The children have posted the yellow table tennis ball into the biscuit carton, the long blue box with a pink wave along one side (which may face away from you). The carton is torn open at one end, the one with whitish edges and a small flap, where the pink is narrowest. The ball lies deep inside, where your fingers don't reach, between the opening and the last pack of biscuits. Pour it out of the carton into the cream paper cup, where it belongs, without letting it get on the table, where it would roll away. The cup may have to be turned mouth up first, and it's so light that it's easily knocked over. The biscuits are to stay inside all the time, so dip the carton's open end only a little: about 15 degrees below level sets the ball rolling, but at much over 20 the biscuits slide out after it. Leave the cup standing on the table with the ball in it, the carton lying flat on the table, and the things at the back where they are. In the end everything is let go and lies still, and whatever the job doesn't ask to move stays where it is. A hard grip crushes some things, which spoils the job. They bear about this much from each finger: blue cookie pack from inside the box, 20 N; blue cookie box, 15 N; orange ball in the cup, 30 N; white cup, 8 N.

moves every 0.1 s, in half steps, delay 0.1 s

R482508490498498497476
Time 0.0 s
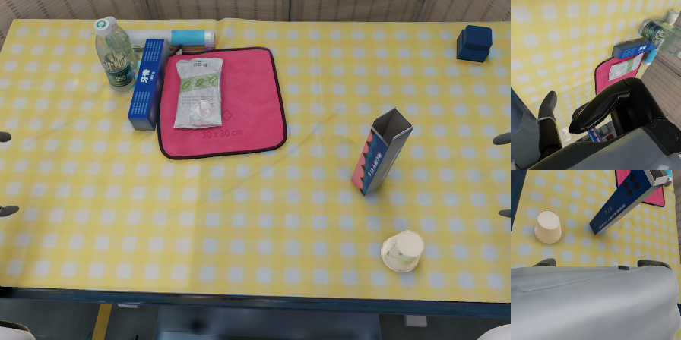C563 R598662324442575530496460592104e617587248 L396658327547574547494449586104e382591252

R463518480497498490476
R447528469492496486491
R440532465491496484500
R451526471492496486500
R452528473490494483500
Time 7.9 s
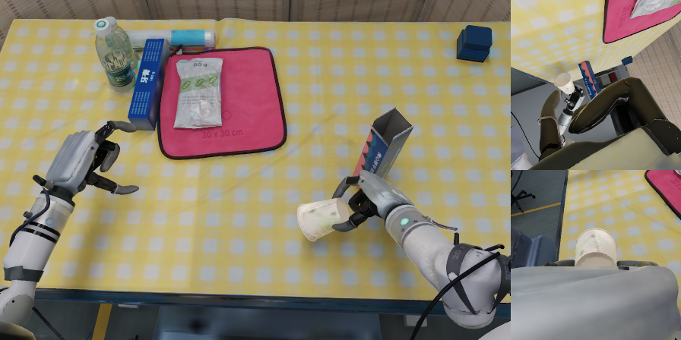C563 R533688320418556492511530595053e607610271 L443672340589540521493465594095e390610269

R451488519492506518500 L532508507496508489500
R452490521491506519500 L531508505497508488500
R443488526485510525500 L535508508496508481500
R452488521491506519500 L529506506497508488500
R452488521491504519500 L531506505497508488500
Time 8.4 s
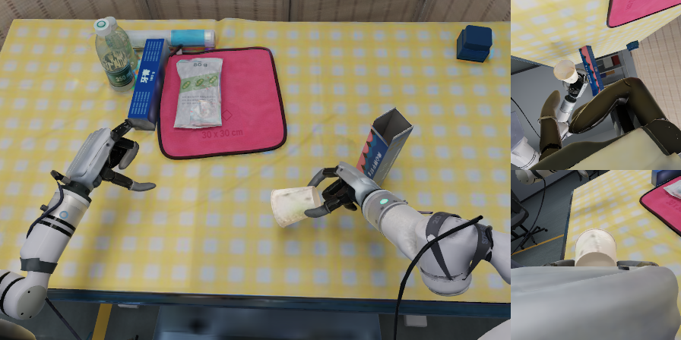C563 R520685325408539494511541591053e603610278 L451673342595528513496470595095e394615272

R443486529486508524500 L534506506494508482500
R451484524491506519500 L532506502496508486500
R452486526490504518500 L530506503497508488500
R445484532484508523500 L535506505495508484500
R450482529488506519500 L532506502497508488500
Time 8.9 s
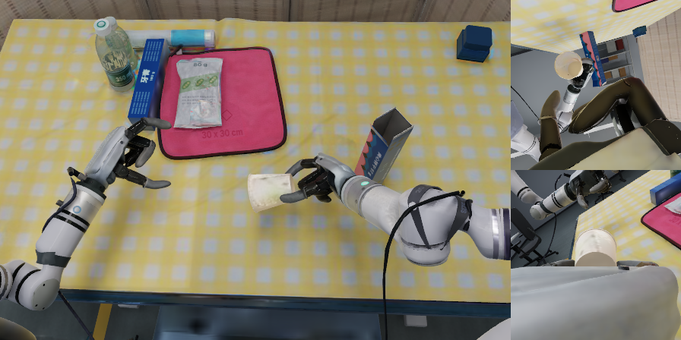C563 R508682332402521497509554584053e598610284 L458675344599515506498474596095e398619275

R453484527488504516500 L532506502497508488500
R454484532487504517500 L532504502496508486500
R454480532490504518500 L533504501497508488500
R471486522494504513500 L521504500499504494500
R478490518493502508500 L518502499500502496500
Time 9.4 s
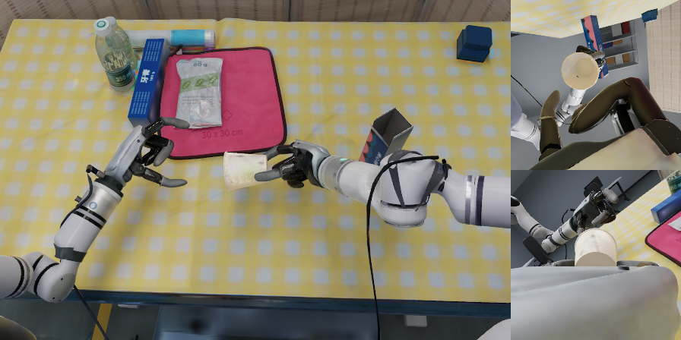C563 R499679338400509499505562579053e592609290 L464676344600505501500476597095e402623277

R478490518493502508500 L519500501500502496500
R481488518497500506500 L517500502500502496500
R486490515498502504500 L513500502498502497500
R486492513498502504500 L512500500
R488492512498500504500 L512500500499502498500
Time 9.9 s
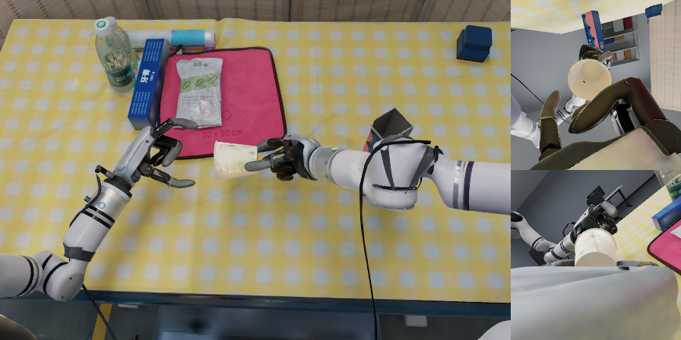C563 R495677342400504500503565576053e589607293 L468676344600502499501477597095e404625278

R487494510496500505500 L510500501
R487492510498500504500 L510500501501502497500
R492494510499500503500 L508500502
R496496505 L505500501
hold
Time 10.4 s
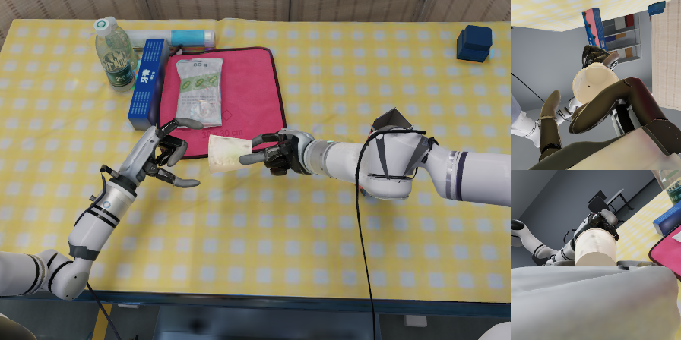C563 R493676344400500501501567574053e587606294 L470676344600501498502477597095e406626279

hold
hold
L522498499499500498500
L542498496
L548500495
L539500500
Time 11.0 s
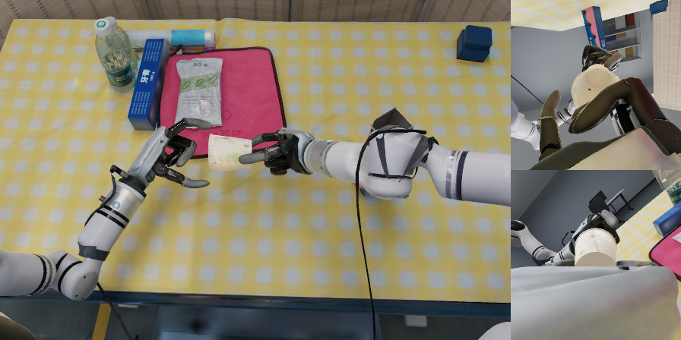C563 R493676344400500501501567574053e587606294 L476676344600500498502477597095e407627279

L526500501
L518500499
L507500500499498498472
L503500501499500498472
L500500500500500500490
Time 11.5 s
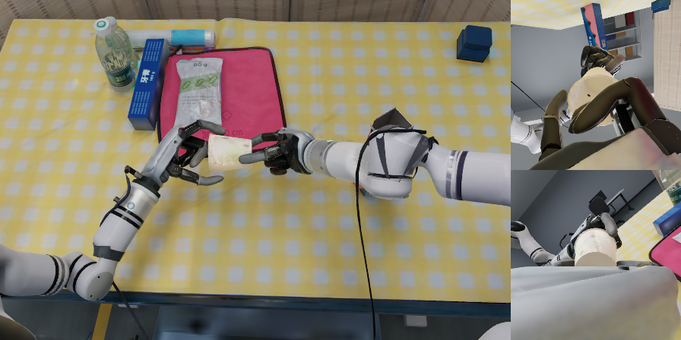C563 R493676344400500501501567574053e587606294 L480676344600499498501478597066e409628280

L500502500
hold
hold
hold
R500500500500502500530
R501500502500502500530
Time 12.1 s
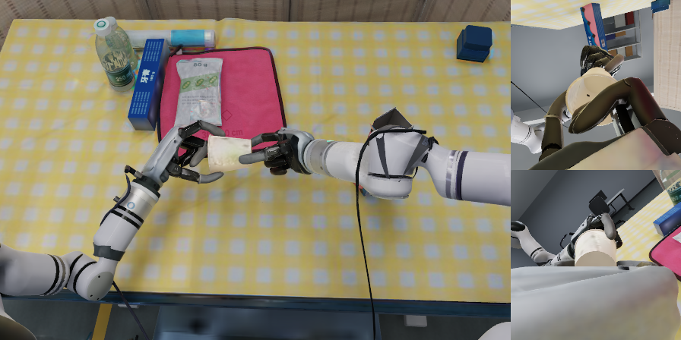C563 R493676344400501501501567574062e588605294 L480676344600499498501477597066e409628280

R518500494498500501505 L508506502500500507500
R535502489498500501493 L515510503500500516500
R557506478500504496500 L519510505501500525500
R561506466499506491500 L518512508502500531500
R543504475499506494500 L510504508499500519500
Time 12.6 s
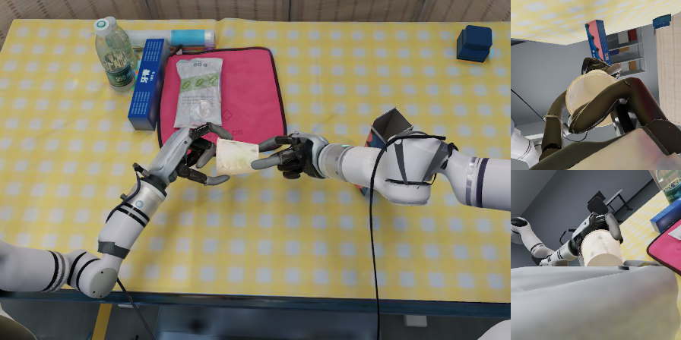C563 R502676340400503503504567574073e593604290 L485679344598518497507477597066e408625282

R538504473498510489500 L505504509499498519500
R544504468498516485500 L512510505500498532500
R551508464500518479500 L516508504500500535500
R549508465499520478500 L511508507499500533500
R546508468500520477500 L510510506499500533500
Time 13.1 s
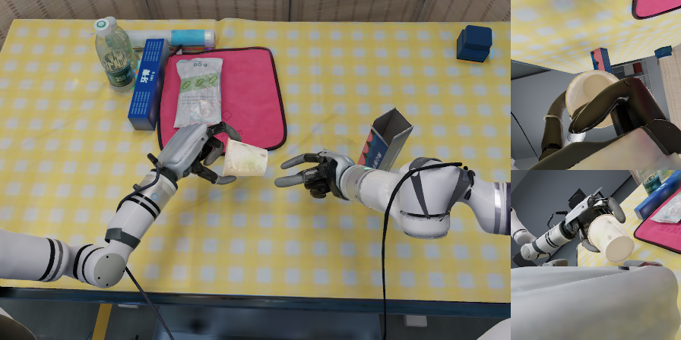C563 R512678333402514515521567571073e597605287 L487682345591542498512478597066e406620285

R542508469501518478500 L512508505499500533500
R540510470501516478500 L511506503499498533500
R539510472501518478500 L511506503501498534500
R541510479504518479500 L511508503501500534500
R542512480506516478500 L511508503499500533500
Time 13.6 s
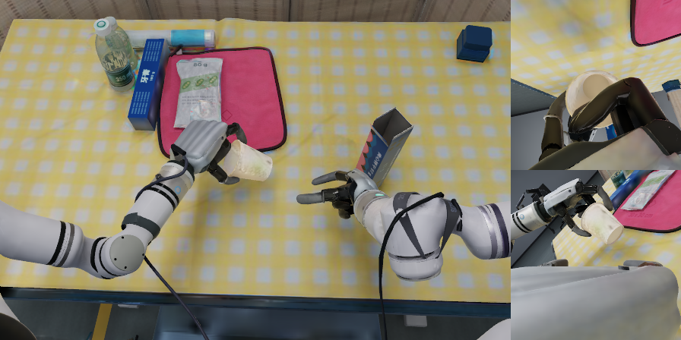C563 R524681326412534533547559565073e593609289 L489685346569572498520483596066e412616293

R543514482506516478500 L511508503499498533500
R542512485506516478500 L513508502500498535500
R543512491507516477500 L512510500500500535500
R545514494510516478500 L512508500500500535500
R548516502511516480500 L509510499500500535500
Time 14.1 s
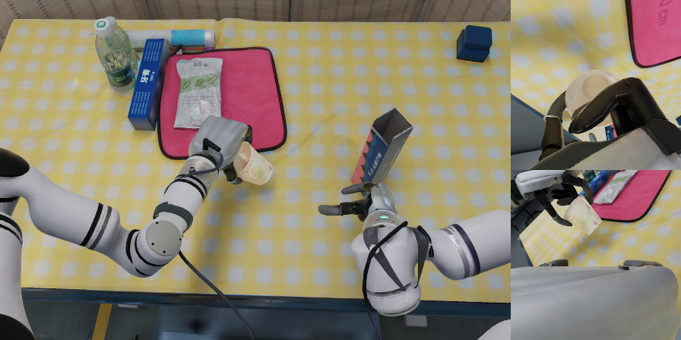C563 R536684323426547548567544560073e585617291 L491688346541591499525490596066e425613302

R549518504511514480500 L511512498501500534500
R550516510513512479500 L507514500501498534500
R552518514515512478500 L509514499500500535500
R556518521517512478500e479514503 L508516498501500537500
R554518522517510478500e482510501 L506520499501500537500
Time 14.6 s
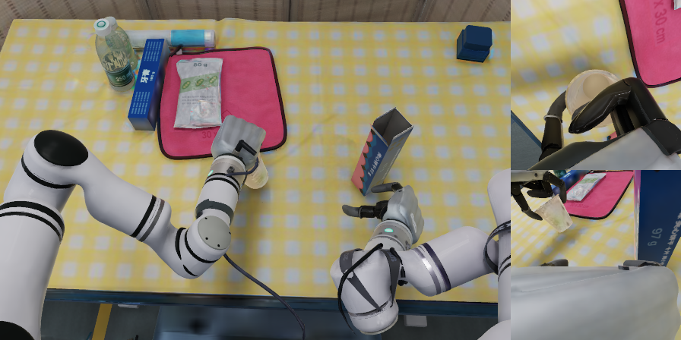C563 R549689326442552562580524555073e580623290 L492691347509600500528498596066e440614306

R531510514511504487500 L507514496499500519500
R525508515509502492500 L505514497
R532510519510502489500 L498518501
R533510518510504489500 L499520498
R520508511508504493500 L499514498
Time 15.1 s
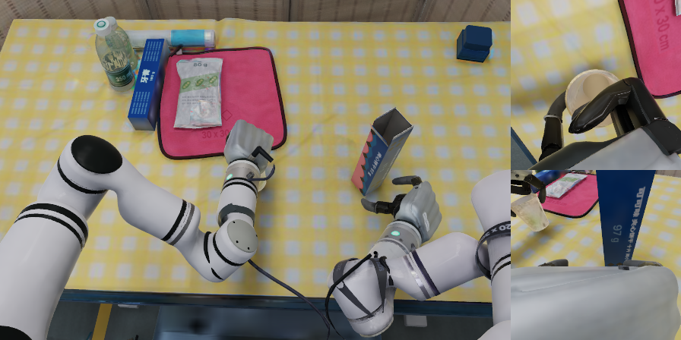C563 R558692331450553569584509554073e578625290 L493696347501600500528500596066e448615305

R515506510507502496500 L500510500
R514504508507500496500 L500508500e512496500
R514504508504500495500 L502508499e513496502
R511504507503500498500e494498506 L500508500
R511504507503502498500 L500506500
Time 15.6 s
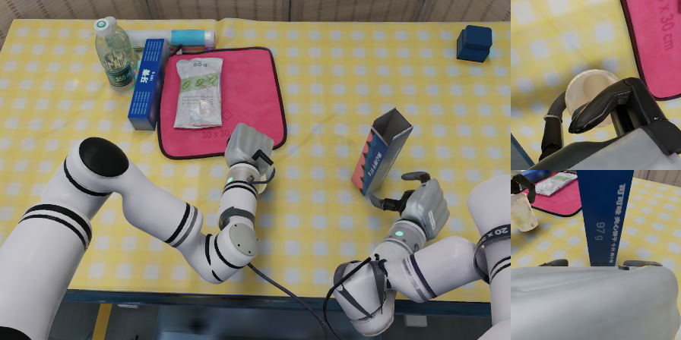C563 R562693333452551572585504553073e577626289 L493698347501600500528500596066e449616305

R511502507504500495500 L499508498
R510502508505500497500 L500506500
R505502504 L500504500
hold
hold
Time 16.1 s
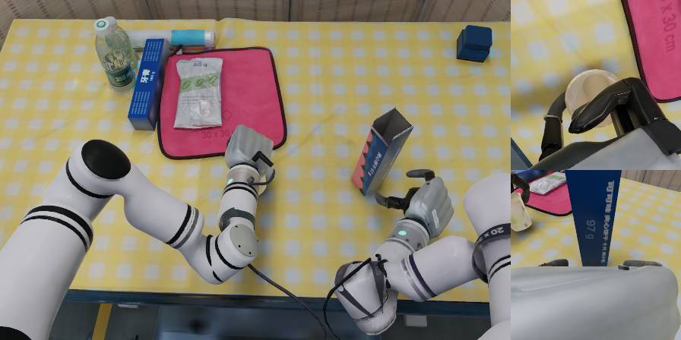C563 R564694334454551573585500553073e576626290 L493699346501600500528500596066e450616305

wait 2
R489504513 L503502498501508506500
R478510527 L505502497503516512500
R472512535502502499500 L510500494504524519500
R473514537 L512500493505528520500
R476512530 L512500493506526518500
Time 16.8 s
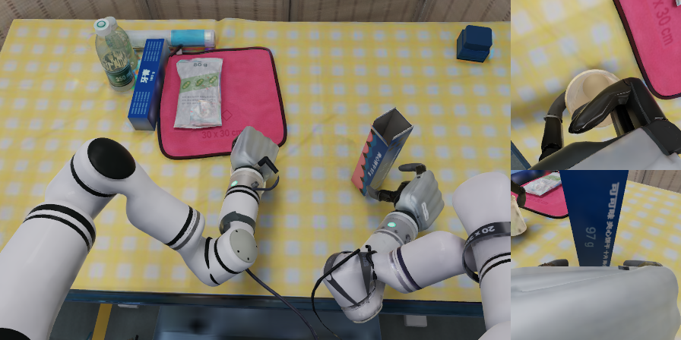C563 R560696340455550574585500552073e573627291 L494699346489599503541502591066e451615305

R480510525 L510502494506524515500
R487506517 L506502494506516510500
R491504512 L506502494504512507500
R496502505500500500472 L502500496502506503526e511492503
R497500502500500500472 L502498499501502502526e508492502
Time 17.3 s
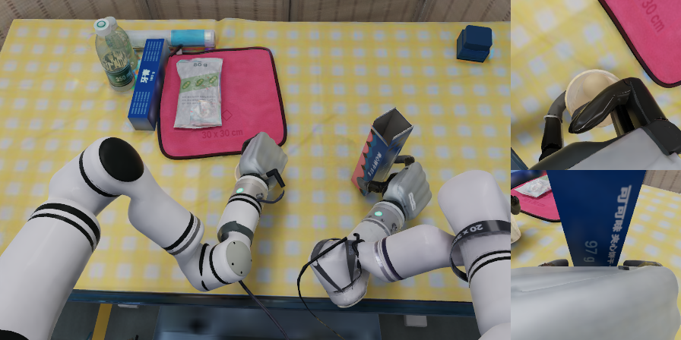C563 R557697344455550574585500552054e569628292 L496700344482598509553502585074e454614305

R498500501500500500491 L498498501499500503515
hold
hold
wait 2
R500492500 L500474500
R500484500 L497450499
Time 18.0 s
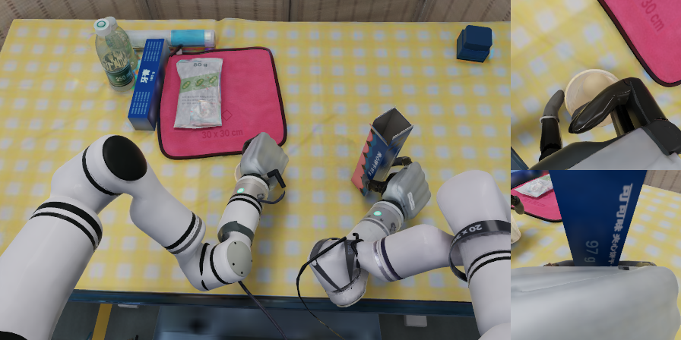C563 R557697344455550574585500552043e569627292 L495698344481598508553503585086e454611306

R501474502 L490432506
R501470502e502476515 L482430506
R503470501e503474517 L480426505
R504482502 L486456504
R504482502 L475462505
